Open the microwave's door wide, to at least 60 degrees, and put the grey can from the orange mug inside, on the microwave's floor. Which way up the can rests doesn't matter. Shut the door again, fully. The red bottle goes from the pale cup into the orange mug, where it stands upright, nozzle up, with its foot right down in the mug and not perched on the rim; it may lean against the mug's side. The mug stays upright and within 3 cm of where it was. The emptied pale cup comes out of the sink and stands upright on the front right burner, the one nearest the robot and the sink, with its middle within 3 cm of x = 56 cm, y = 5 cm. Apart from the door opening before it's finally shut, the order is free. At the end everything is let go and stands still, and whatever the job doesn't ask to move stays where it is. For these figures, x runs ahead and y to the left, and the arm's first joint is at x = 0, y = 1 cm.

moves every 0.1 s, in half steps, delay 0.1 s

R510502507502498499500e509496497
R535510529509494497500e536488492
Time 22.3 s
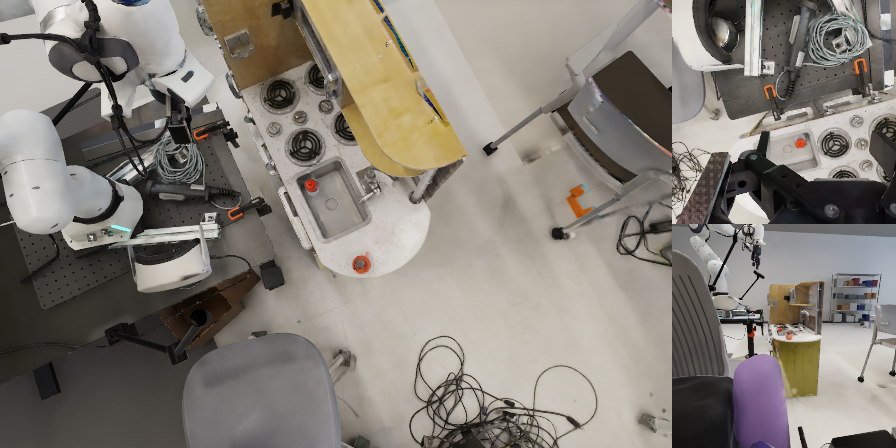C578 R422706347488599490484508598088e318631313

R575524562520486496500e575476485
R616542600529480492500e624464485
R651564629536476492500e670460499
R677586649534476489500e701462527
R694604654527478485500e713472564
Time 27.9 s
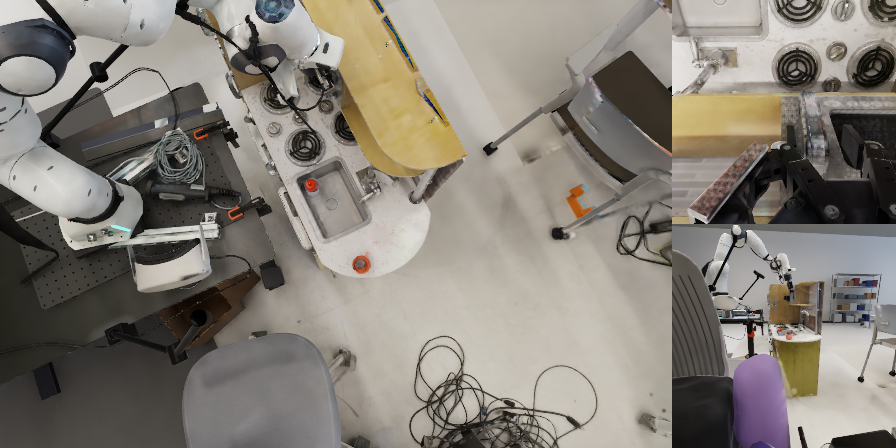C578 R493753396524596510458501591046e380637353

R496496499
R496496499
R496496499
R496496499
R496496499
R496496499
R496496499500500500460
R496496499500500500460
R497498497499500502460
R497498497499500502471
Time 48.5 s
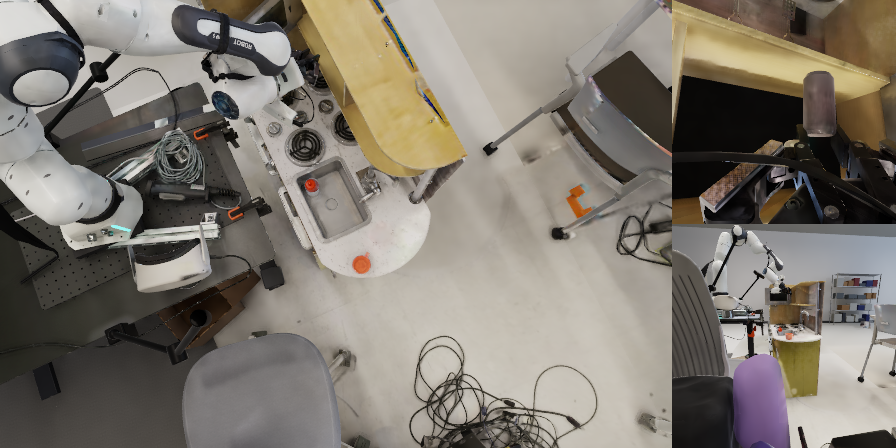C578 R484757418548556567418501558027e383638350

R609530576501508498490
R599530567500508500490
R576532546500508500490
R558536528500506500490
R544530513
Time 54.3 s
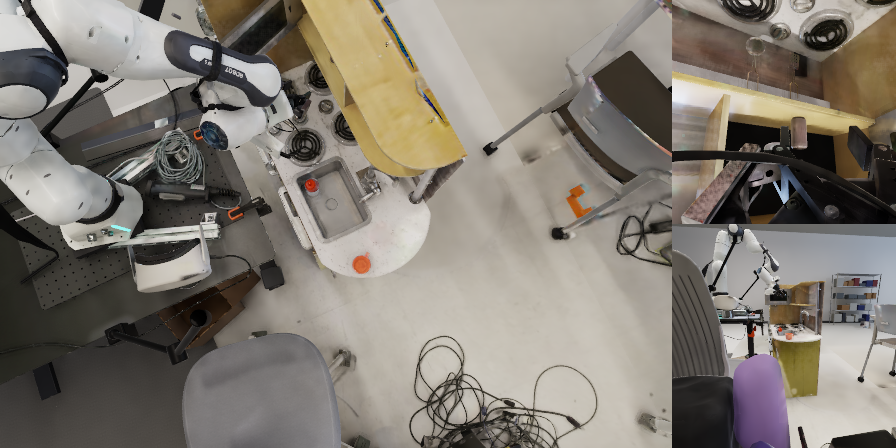C578 R474764397544564563418501557056e379634344

R503510497
R502508499
R502506501
hold
hold
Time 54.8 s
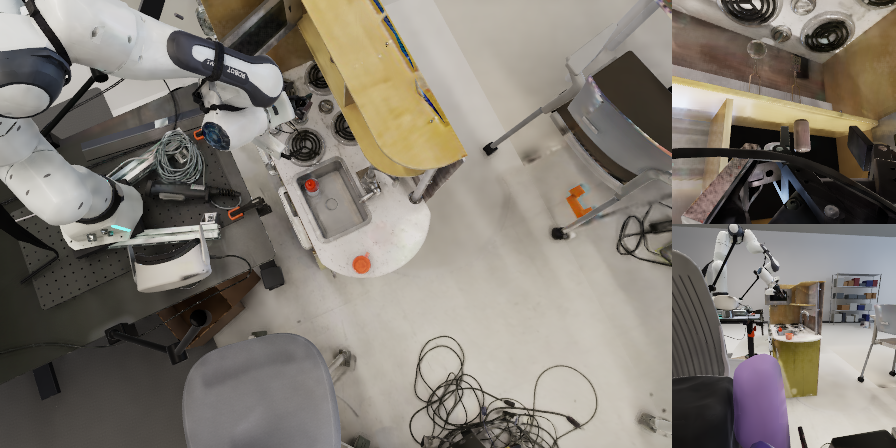C578 R475765397544564563418500557056e380634344

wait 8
R498498501e498498499
R496502499499500502500e500500500
R495508494498500506500e502502501
R495516490497502510500e506504502
R494524484498502514500e511506503
R494534479495502517500e517510505
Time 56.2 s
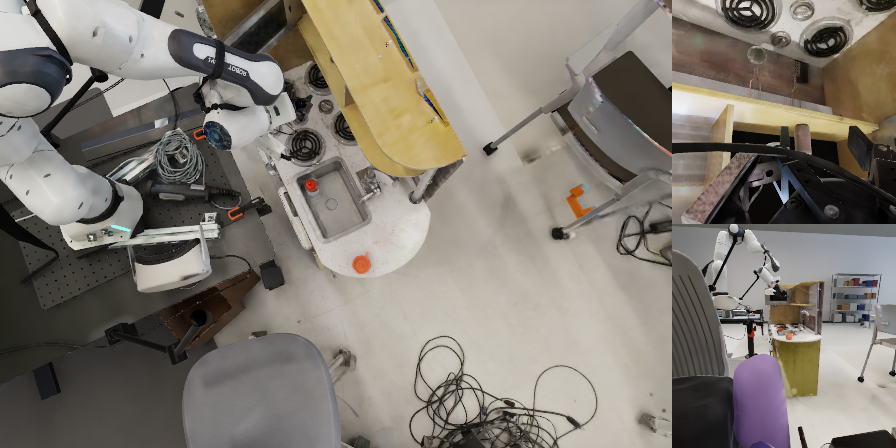C578 R475766396542567562418498558056e380635345

R493544473494502519500e522512509
R495552467491504522500e528516511
R496558463490506526500e532520512
R497562460489508528500e536522513
R499564456487508530500e538524511
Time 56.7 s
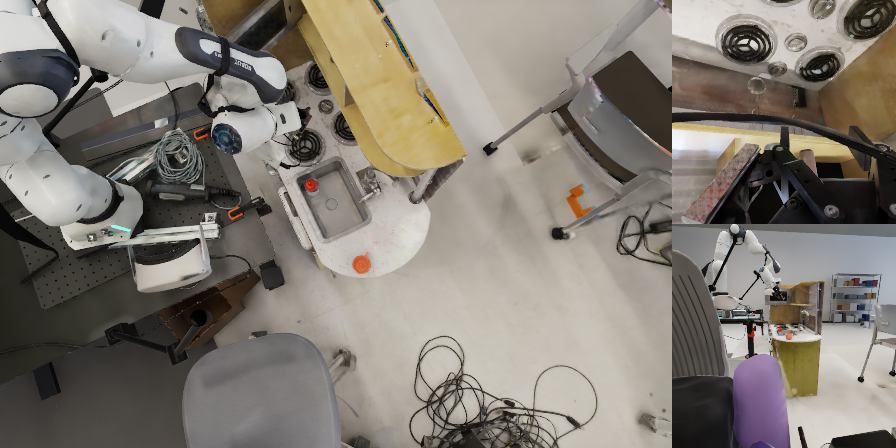C578 R473772390533575557420490560056e383636345

R500568452484510531500e540526512
R498570449484512531500e543528511
R499572448483514530500e545530509
R500572444481516530500e548532508
R501574442481516530500e548534506
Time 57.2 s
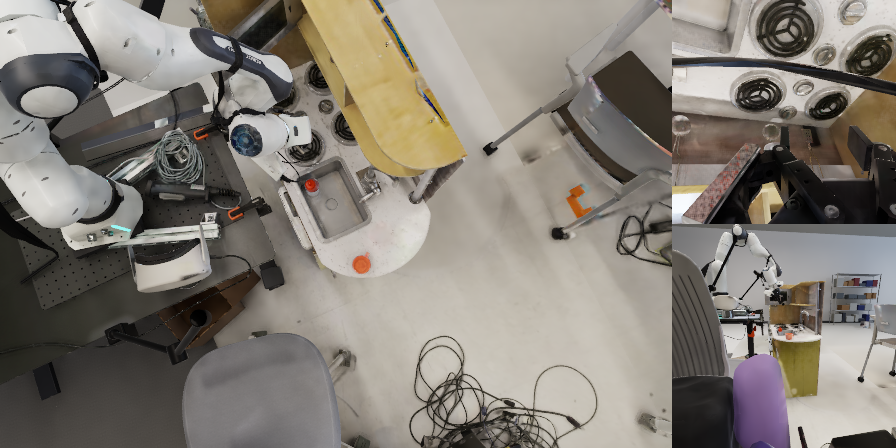C578 R473783380521586546427482566056e389640347

R501572442479518529500e549536504
R501572442479520527500e549536502
R503572442477522527500e550538500
R502572444478522525500e551540498
R503572447479522523500e551540497
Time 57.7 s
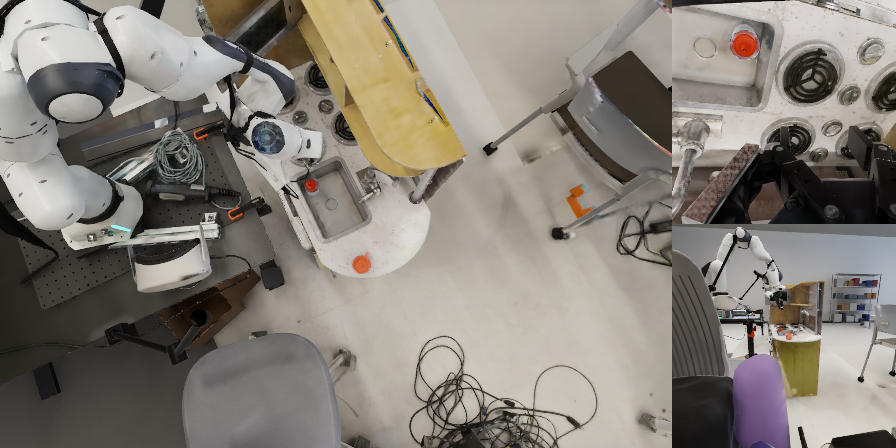C578 R474793368510595530439482577056e396645347

R502572451480522519500e550542494
R502570452480522517500e549542490
R501568456483522516500e547542489
R499568460483522514500e546542487
R500566465486520512500e544542484
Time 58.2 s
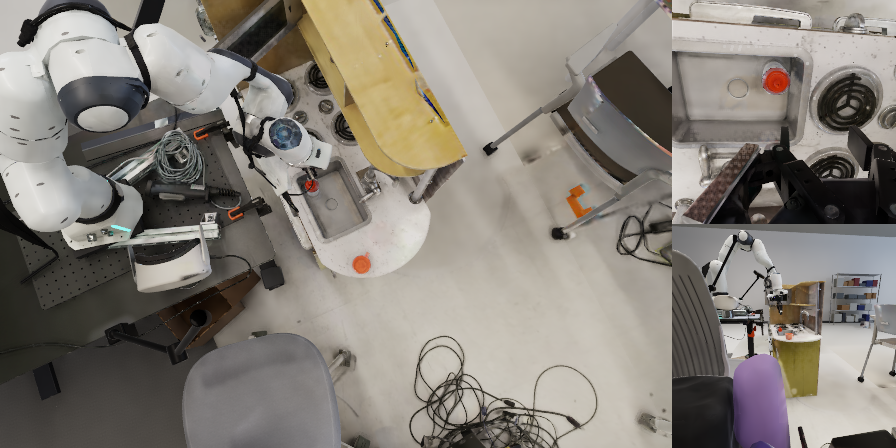C578 R476803359504599515452489587056e403651346

R499564468486520511500e543542484
R497562474489520509500e541540481
R494562477489520507500e539540480
R493560481492518506500e537538480
R491556483492516506500e535536481
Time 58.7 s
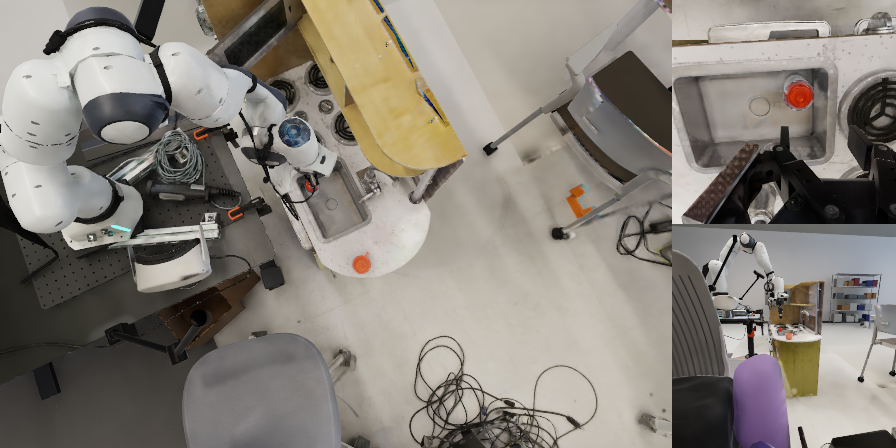C578 R478812355502600505463496593056e409656344

R489554486494516505500e531534480
R487550488496514505500e529532479
R486546490498514506500e527530481
R484544491498512506500e524528482
R486540492498510506500e522526482
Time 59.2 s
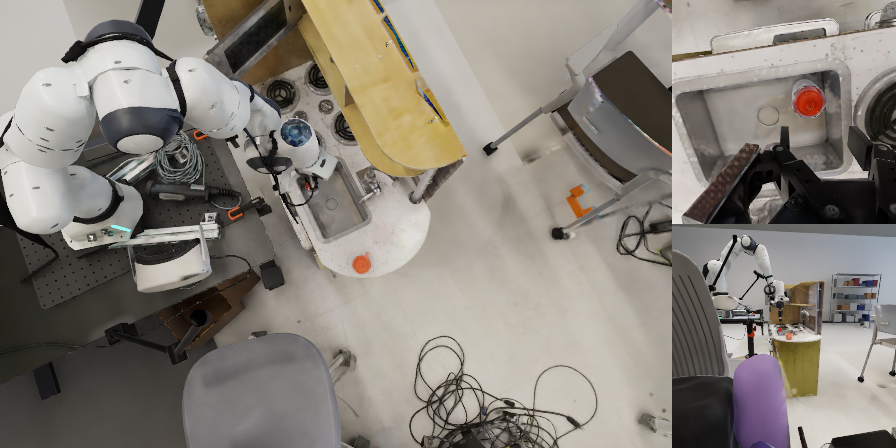C578 R478818354502600500472500596056e414661342

R485536493499508504500e520522483
R483530493501508504500e515518486
R484526491501506504500e512514487
R484522491500504506500e510512488
R484518491
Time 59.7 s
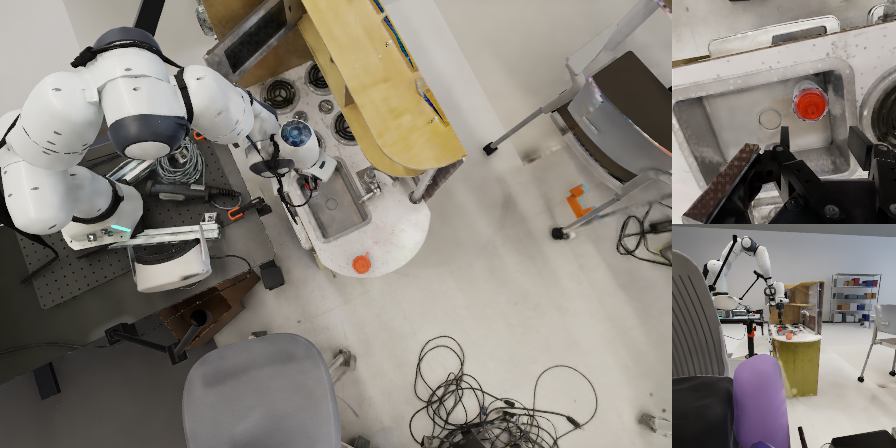C578 R478821354503600499476501597056e416664340

R484518491
R482518490500500506500
R482516490
R485510493
R490504497
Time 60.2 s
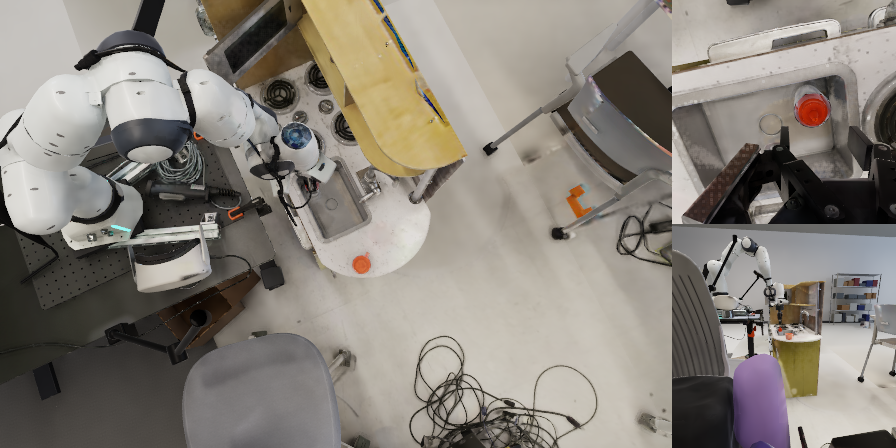C578 R477823353501600500477501597056e416665339

R496498501
R498496501
R500496500
R500496500
R501496498
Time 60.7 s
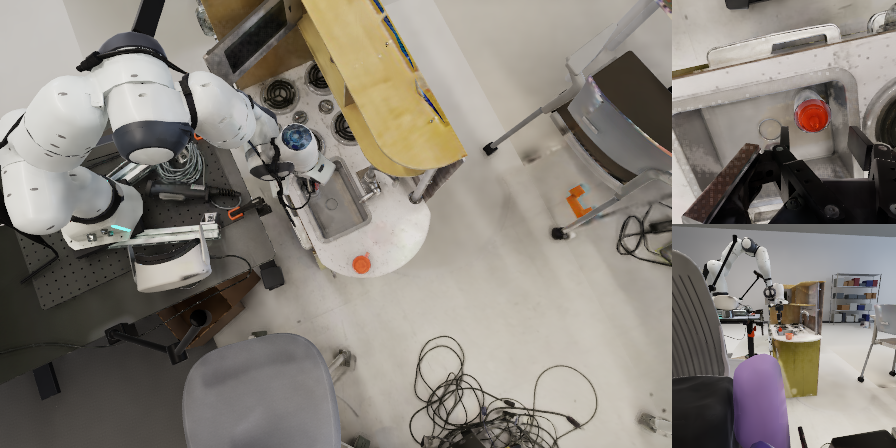C578 R476824353500600500477500597056e417666339

R501496498
R500496500
R500496500
R500496500
R498496499
R507524504
R516552509501498498500
R517576511
R515598513
R510592509
R507576506
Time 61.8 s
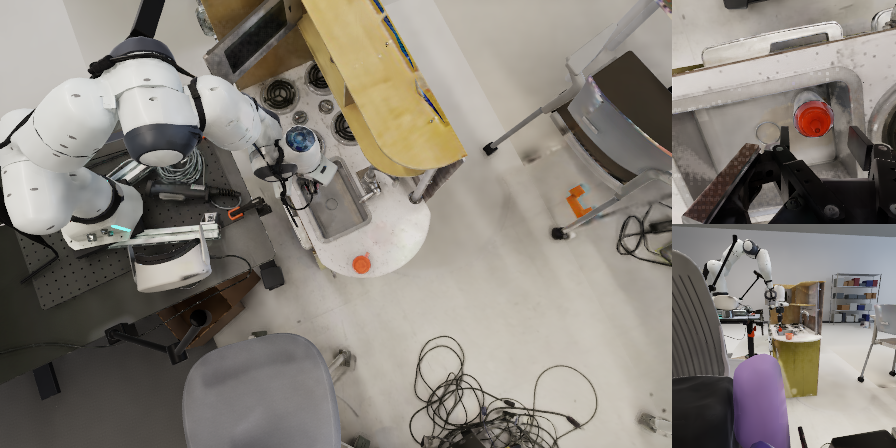C578 R477830354499600499476500597056e419670340

R505552504
R503530503
R505516504
R505510504
R505510504
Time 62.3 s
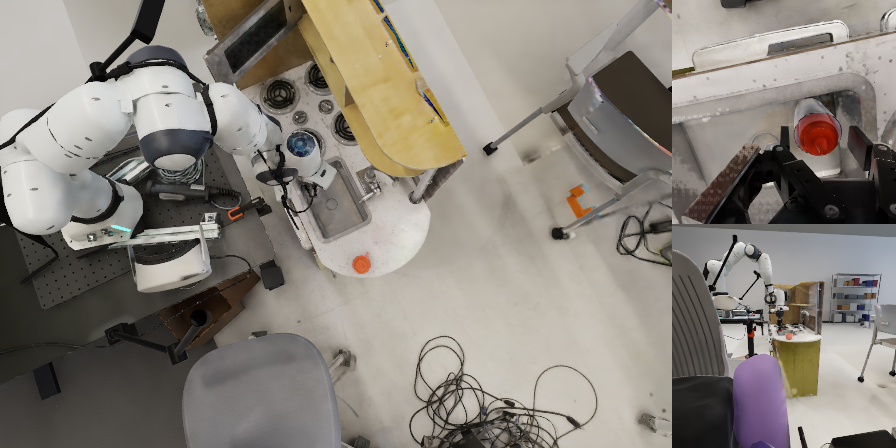C578 R476837354499600499476500597056e422676341

R505510504
R505510504
R505510504
R503512503
R499512502
R500510500
R500506500
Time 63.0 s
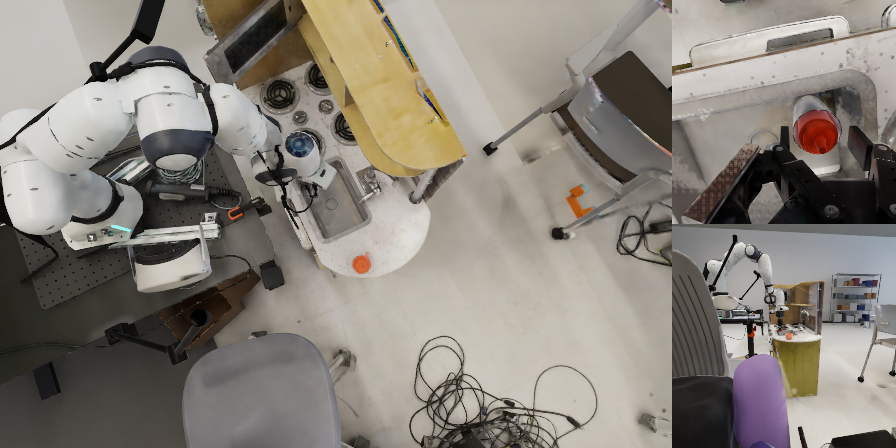C578 R477838354501600500476500597056e422677341

hold
R504498499
R504496499
hold
hold
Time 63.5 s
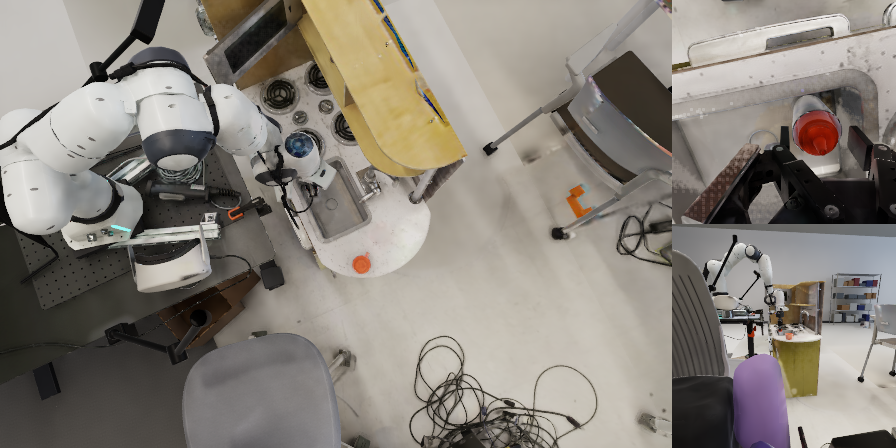C578 R477839354501600500476500597056e423678341

hold
R497500497
R497500497
R497500497
R497500497499500502460
R497500497499500502460
R497500497499500502460
R499498498499500502461
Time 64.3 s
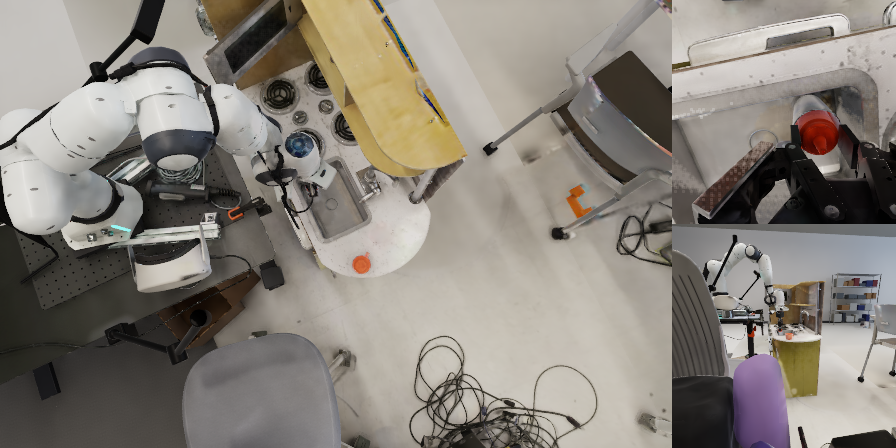C578 R477839354501600500476500597035e423678341

R499498498499500502469
R498498499499500502469
R498498499499500502469
hold
hold
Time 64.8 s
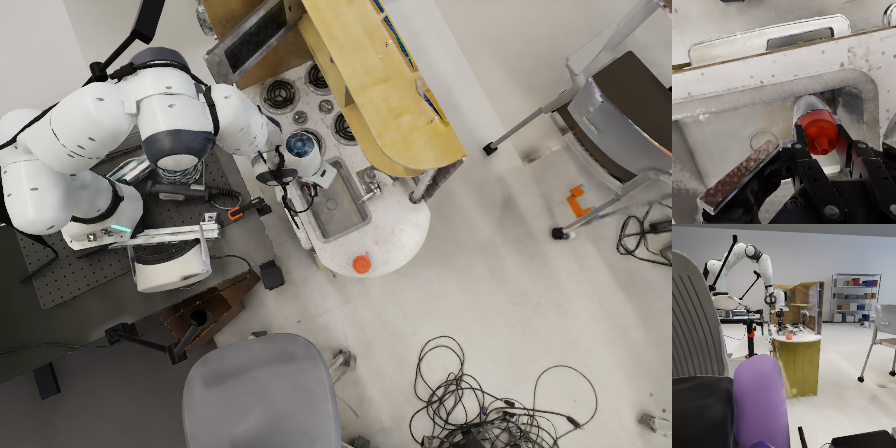C578 R477839354501600500476500597031e423678341

hold
hold
R492464498
R489430497499500502490
R487388496
R484354497
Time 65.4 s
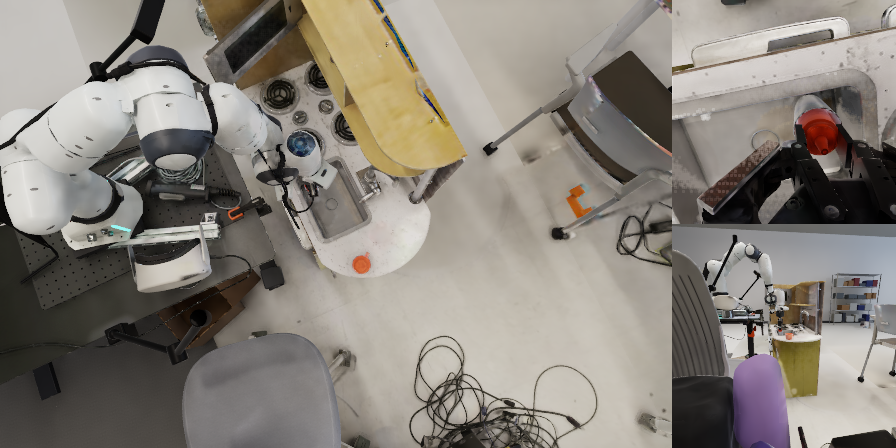C578 R477836354499600499476501597031e421675340

R491330489500502500490
R497320482
R531352445501512498490
R564388411502520494490
R601444359502530494490
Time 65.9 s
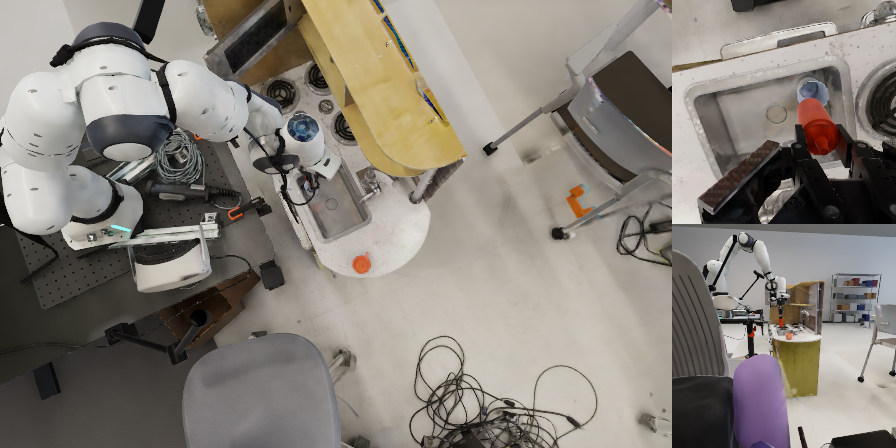C578 R481809350499600499479501598031e412657336

R627490321502536494490
R639512308504540495490
R644520311504538495490
R640522327502536494490
R634520340501534496490
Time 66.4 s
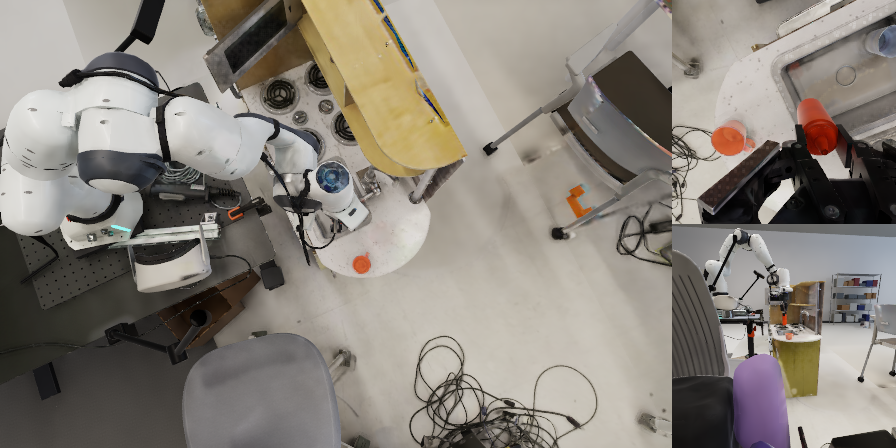C578 R500802317501600499502501600031e414658324

R616522364501530496490
R598524381501526496490
R571536411501518498490
R548544431502510501490
R523544465
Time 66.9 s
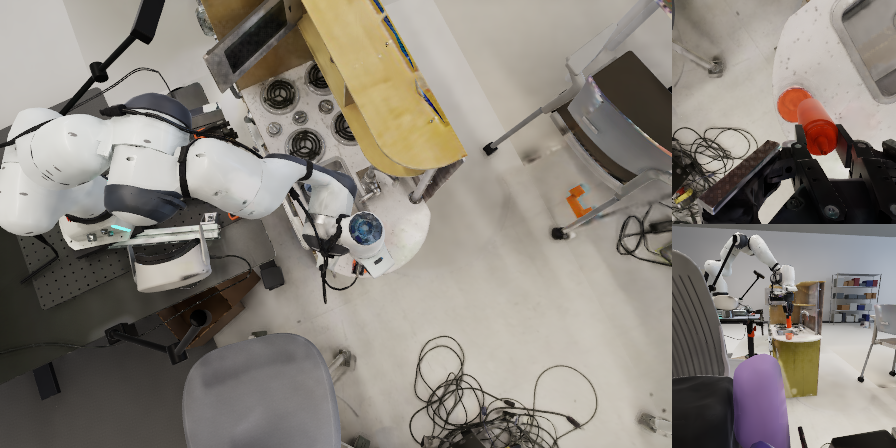C578 R514804292501600499518501598031e420669314

R506540487502500501490
R504526499
R508516502
R512508502
R512506502
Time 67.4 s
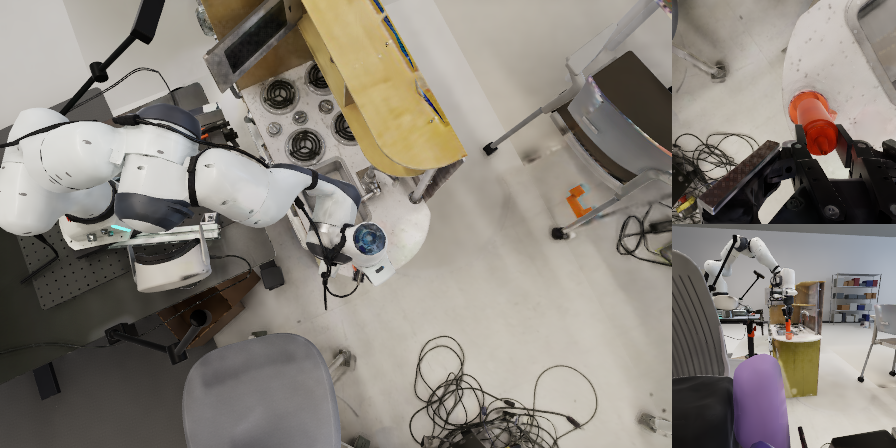C578 R514808289498600499519501598031e422674313

R513506500
R512506502
R513506500
R513506500
R511506497
R507506496
R505504497
hold
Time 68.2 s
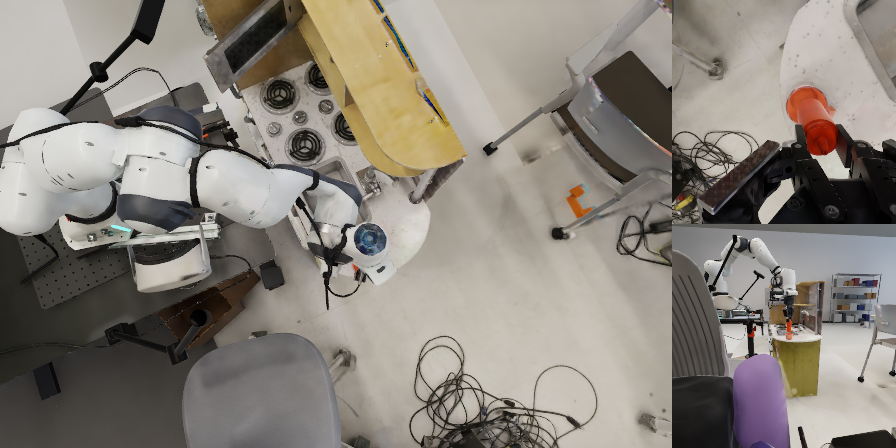C578 R515809289500600499519501598031e423675312

hold
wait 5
R497516497
R495534494
R497550495
R501560496
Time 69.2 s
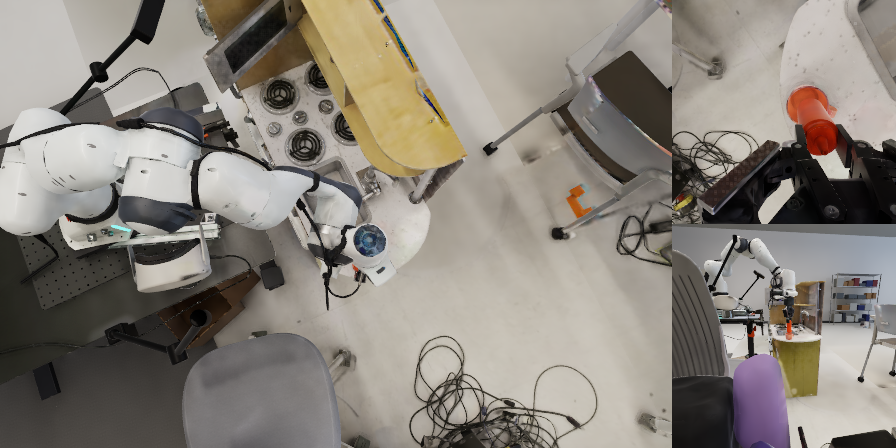C578 R515811289500600500519500598031e423676312

R505558497
R507552498
R507540498
R507528498
R504516499
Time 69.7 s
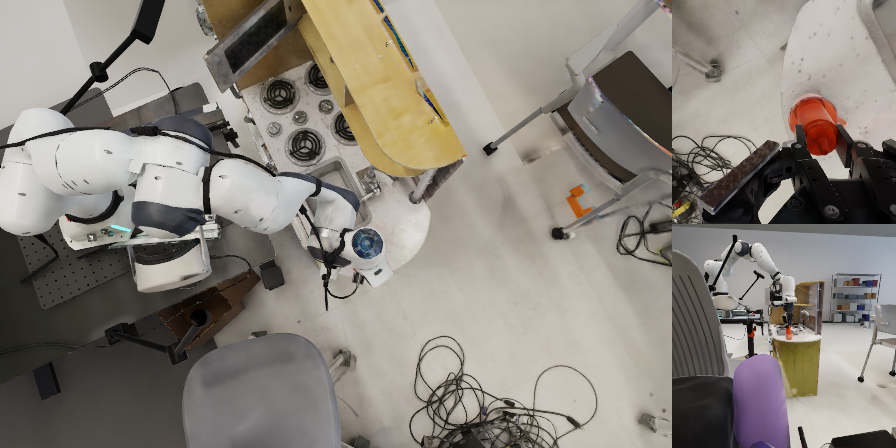C578 R515820289500600499519501598031e425682311

R502508499
R502504499
hold
hold
hold
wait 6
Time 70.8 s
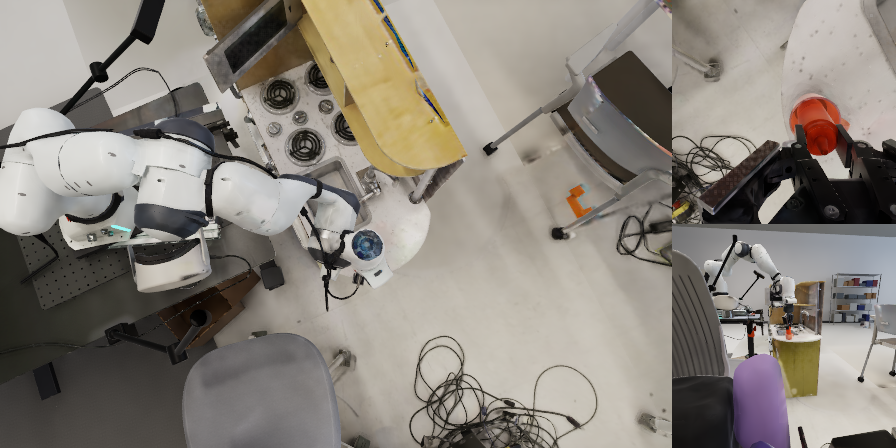C578 R515822288500600500519500598031e426684311

hold
hold
R499500502500500500525
R499500502500500500525
R499500502500500500525
R500500500500500500518
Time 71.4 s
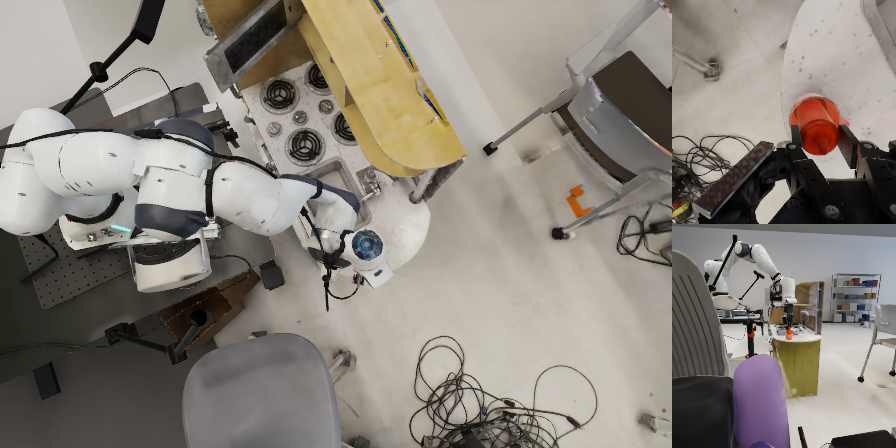C578 R515822289500600500519500598045e426684311

R500500500500500500505
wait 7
R494464500
R489428501499500502500
R477392514501498504500
R459366525500496506500
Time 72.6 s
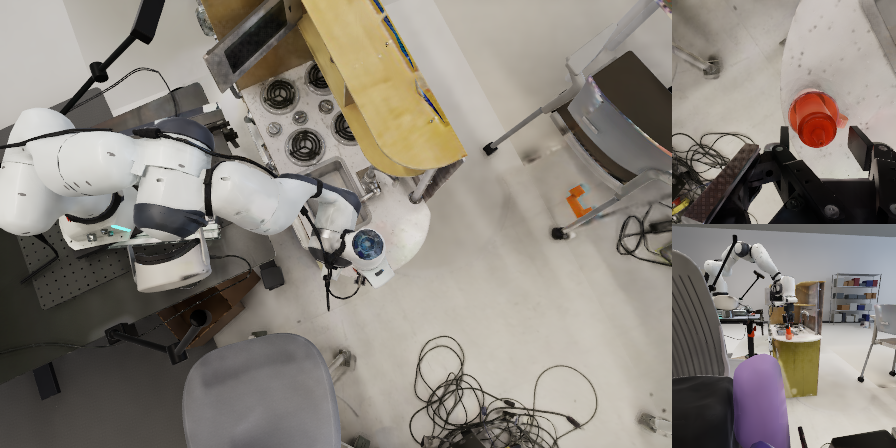C578 R517819288501600500519500598056e425682311

R421402570500484508500
R388446608499474510500
R358498654499460510494
R344528679496450507494
R347534682495448503490
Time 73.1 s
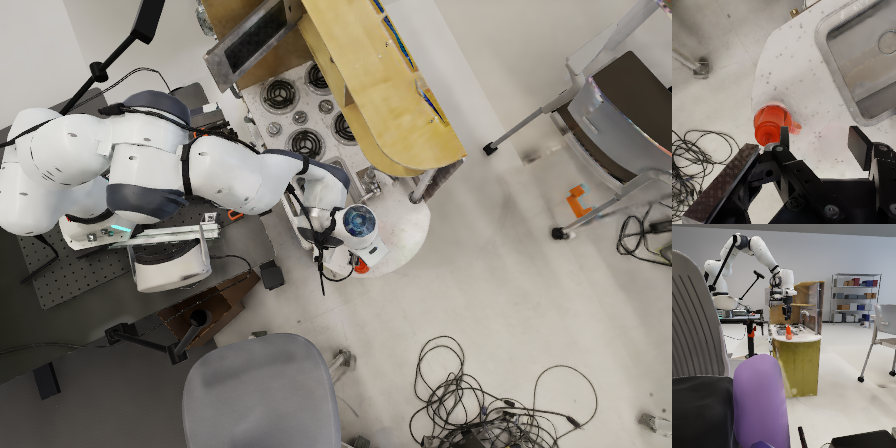C578 R508809304499600502506498600054e420668317

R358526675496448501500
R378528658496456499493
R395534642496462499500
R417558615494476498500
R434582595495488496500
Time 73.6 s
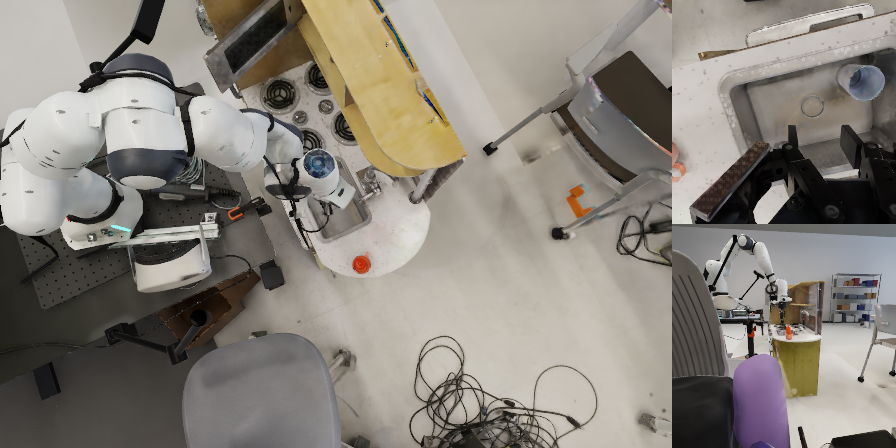C578 R487819339499600502477498597044e418665330

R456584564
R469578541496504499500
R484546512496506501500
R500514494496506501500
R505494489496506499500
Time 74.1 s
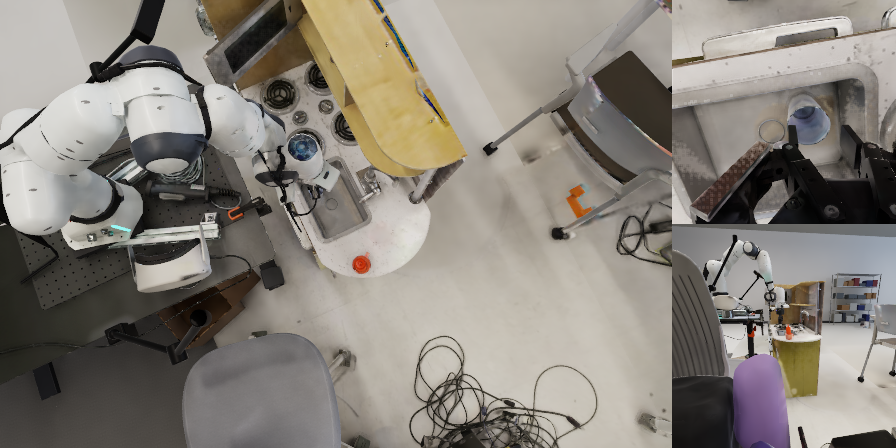C578 R479832351500600501473499596044e421672338

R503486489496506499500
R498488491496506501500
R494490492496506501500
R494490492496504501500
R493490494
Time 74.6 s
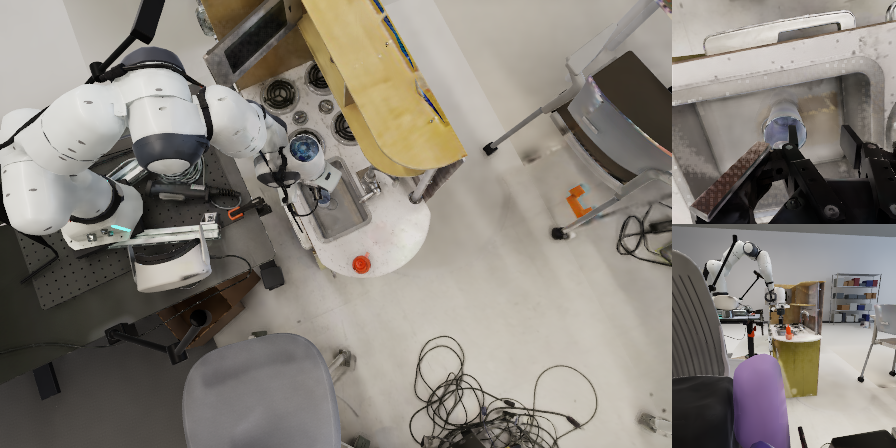C578 R480832351501600501474499597044e421673338

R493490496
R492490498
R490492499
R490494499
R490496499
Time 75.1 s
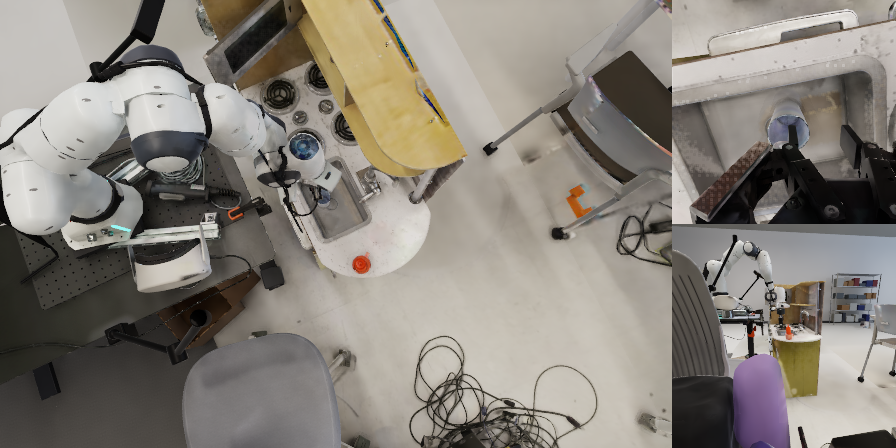C578 R480832350501600500475501597044e421673338

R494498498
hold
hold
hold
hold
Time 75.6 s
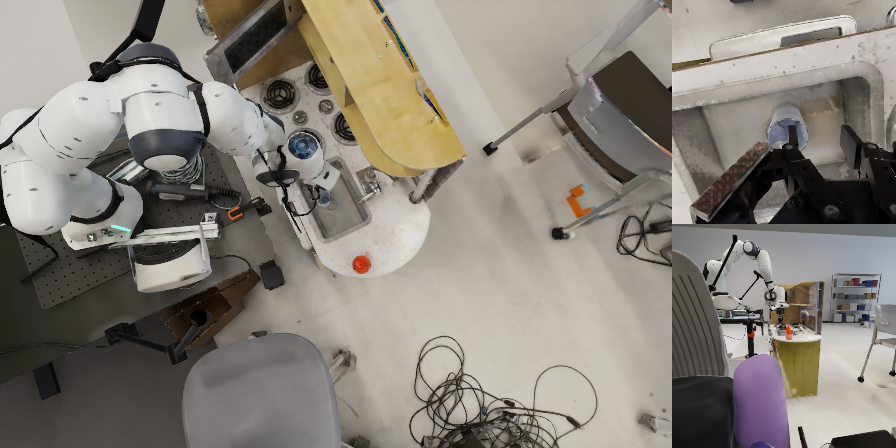C578 R479831350500600499475501597044e421672338

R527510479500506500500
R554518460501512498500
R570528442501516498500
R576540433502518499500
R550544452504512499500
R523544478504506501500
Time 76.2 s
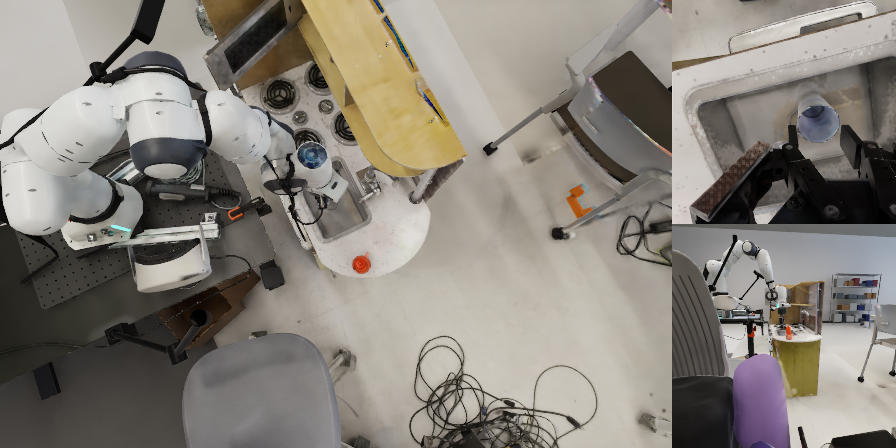C578 R486831341501600498482502598043e422673335

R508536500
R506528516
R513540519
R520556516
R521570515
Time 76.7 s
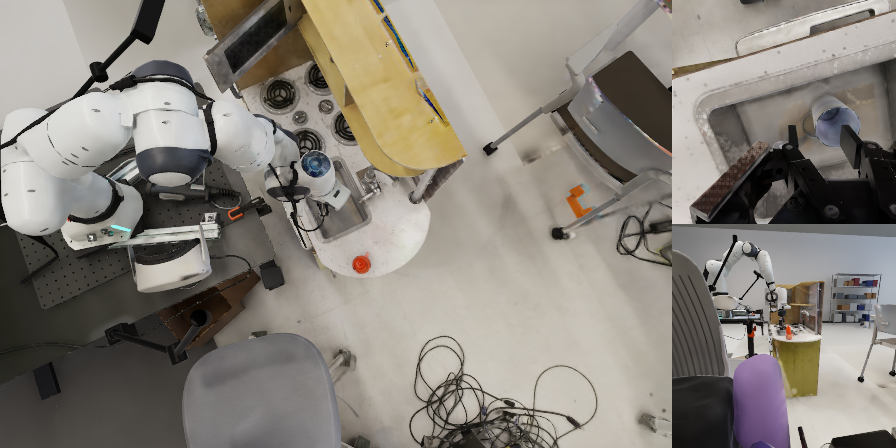C578 R486834338499600498484502599043e424677333

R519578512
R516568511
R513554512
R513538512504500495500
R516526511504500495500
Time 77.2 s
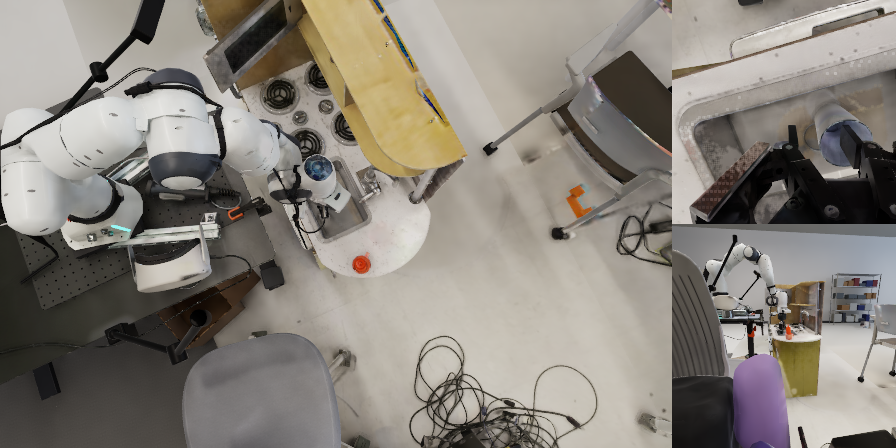C578 R486842338498600498483502599043e426683334

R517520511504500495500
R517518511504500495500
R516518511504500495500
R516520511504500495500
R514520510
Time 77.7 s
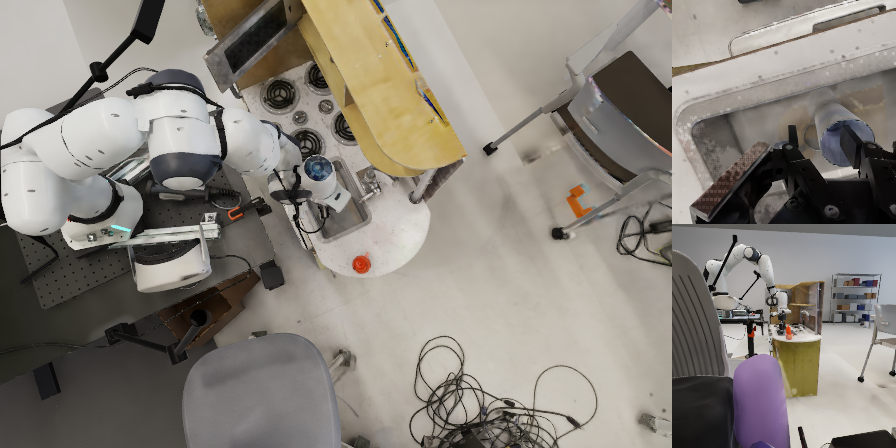C578 R487843339499600498483502599043e426684334

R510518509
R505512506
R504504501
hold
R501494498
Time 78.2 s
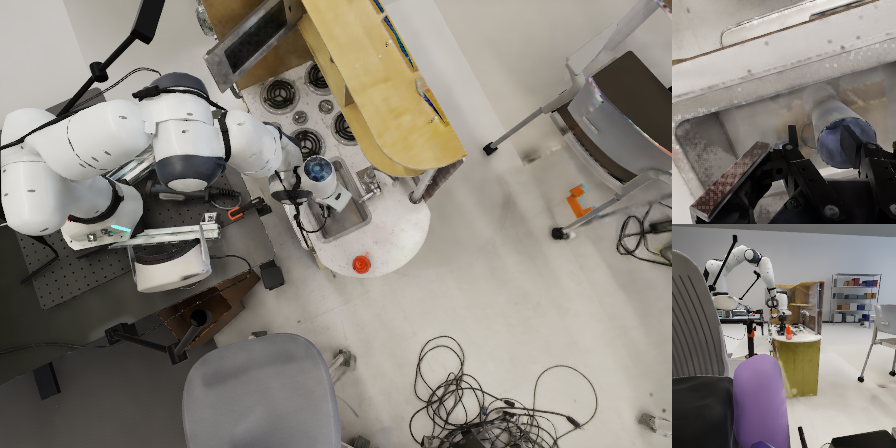C578 R488846340501600499484501599043e427687334

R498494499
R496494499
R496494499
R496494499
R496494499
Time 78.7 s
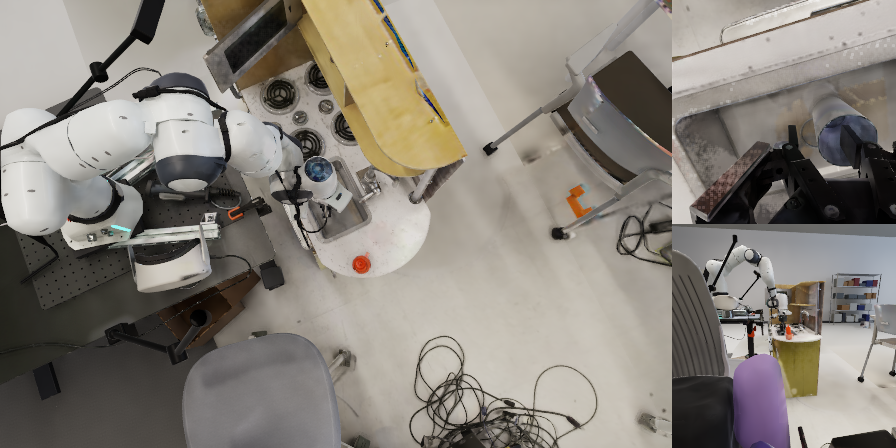C578 R488846340501600499483501599043e427687334

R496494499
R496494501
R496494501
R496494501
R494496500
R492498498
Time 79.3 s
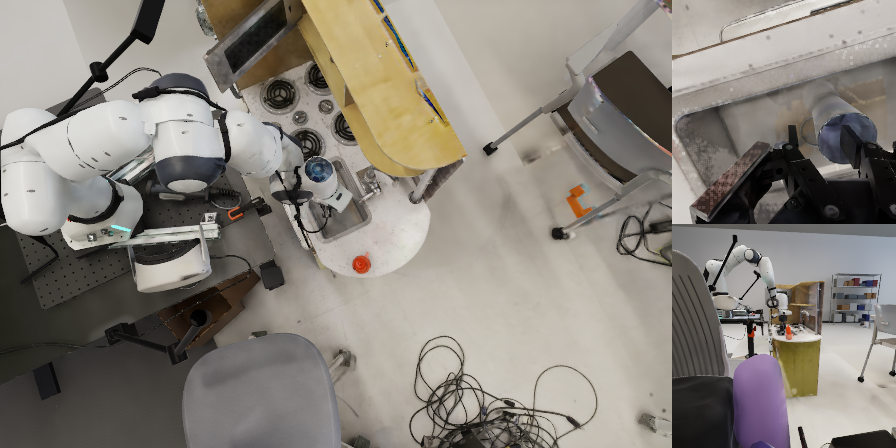C578 R489845340501600499483501599043e427687334

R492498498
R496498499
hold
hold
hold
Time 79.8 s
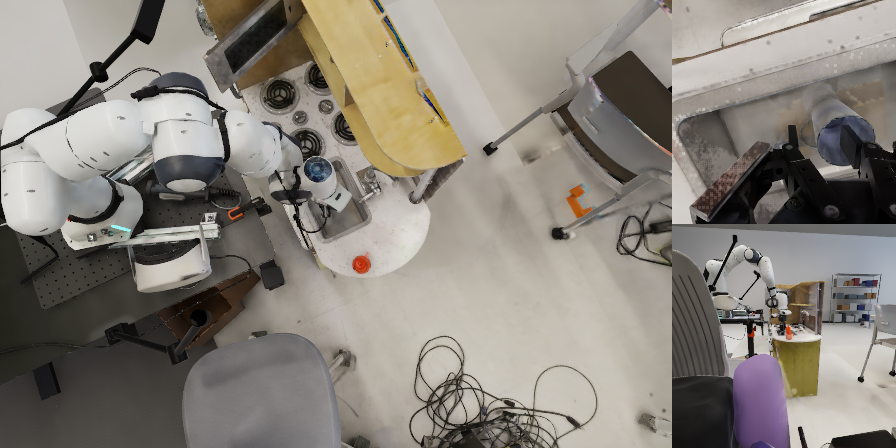C578 R488845340501600499483501599043e427686334

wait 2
R500502500500500500460
R500502500500500500460
R500502500500500500460
R500502500500500500474
R500502500500500500489
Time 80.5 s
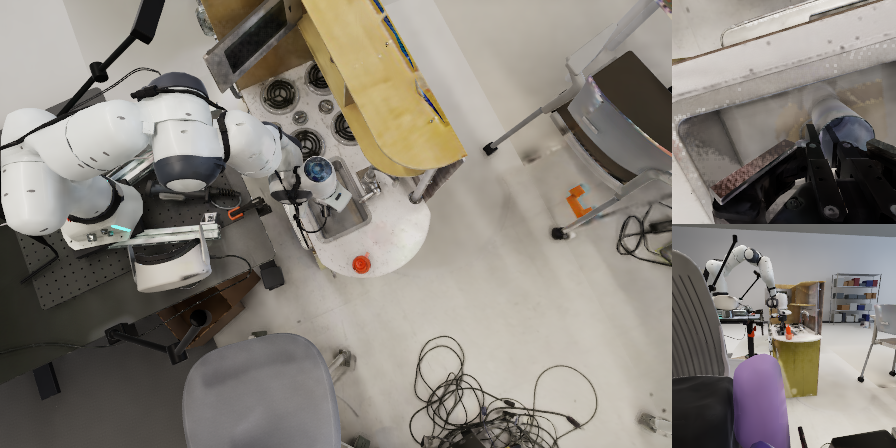C578 R488845340500600499483501599008e427686334

hold
R499506498
R499506498
R499506498
R499506498
R499506498
R499506498
R490466497499500502497
R484426497
R481372501501500504497
R482324505
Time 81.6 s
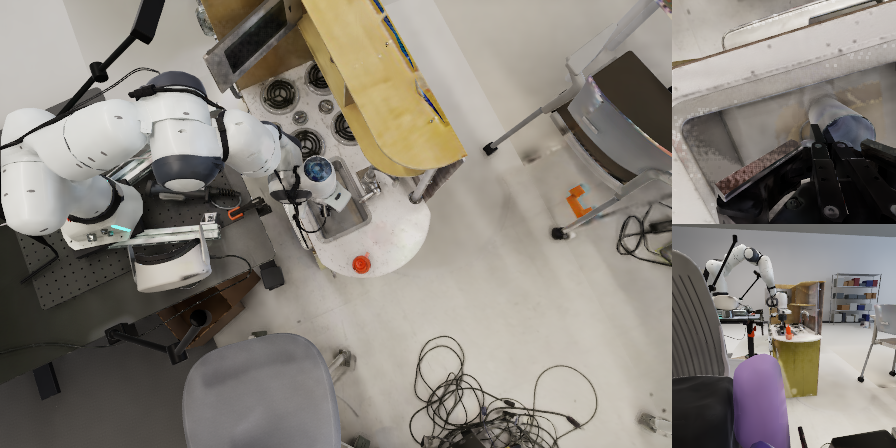C578 R487842340500600499484501599004e425683333

R480316532501494502497
R476326558502490501497
R458388619506480500497
R447448670506472500497
R438490699508468500497
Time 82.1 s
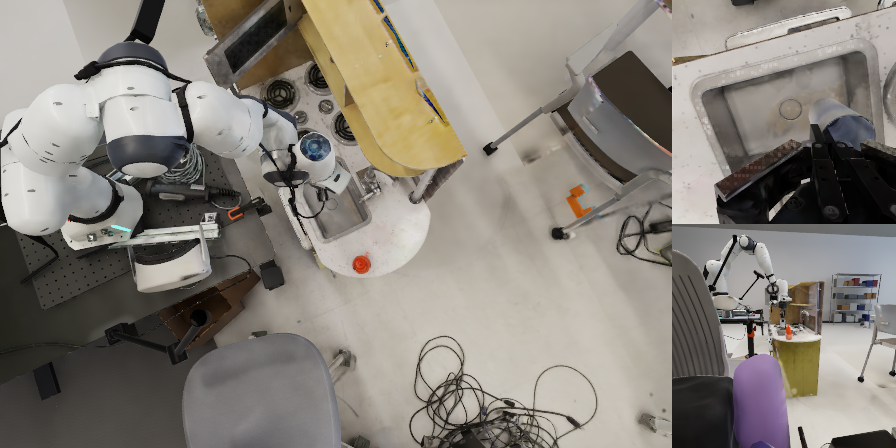C578 R484817349498600502479498598004e417663334

R441508704509468498497
R461512666507476498497
R483514626506484495497
R507530569504494493497
R524544532502502492497
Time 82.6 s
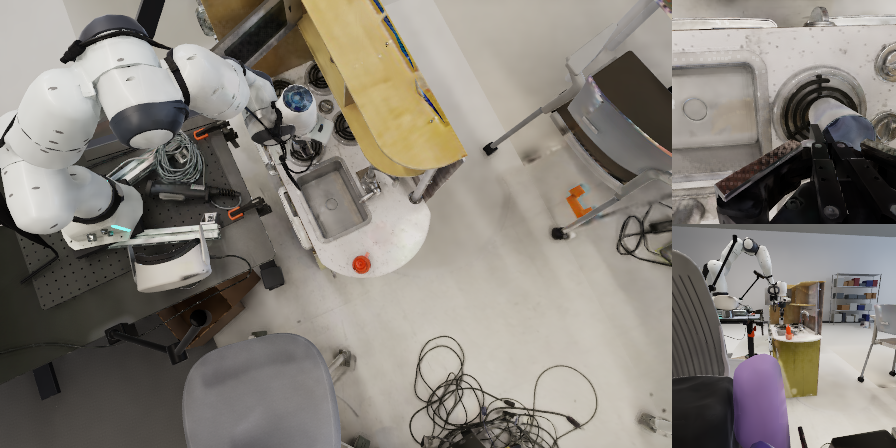C578 R471818381494600507460492591004e414663345

R531548509500506494497
R531544501500506494497
R531528501500506494497
R528514504500506494497
R525506506500504494497
